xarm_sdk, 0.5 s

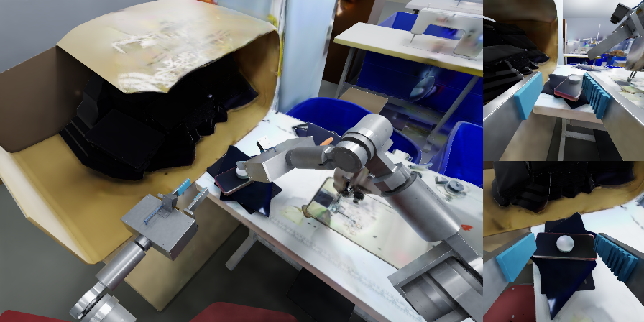R 498 45 141, 55 54 -64, 70 -71 -1, 73. L 397 183 114, 92 -38 -3, -38 -92 2, 50. Base. Head 9 46. Camera 56 10 586, 69 10 -72, 15 -99 0
right.set_servo_cartesian([498.4, 45.4, 141.3, -179.5, -50.5, 44.3])
right.set_gripper_position(840)
left.set_servo_cartesian([397.2, 182.6, 114.4, 150.7, -87.8, 6.9])
left.set_gripper_position(576)
base.move(0.0, 0.0, 0.0)
head.move(8.7, 45.7)

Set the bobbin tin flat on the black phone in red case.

right.set_servo_cartesian([498.4, 43.6, 138.7, -179.7, -50.2, 44.3])
right.set_gripper_position(850)
left.set_servo_cartesian([397.3, 182.9, 114.3, 150.4, -87.7, 7.2])
left.set_gripper_position(574)
base.move(0.0, -0.2, 0.0)
head.move(8.5, 45.6)
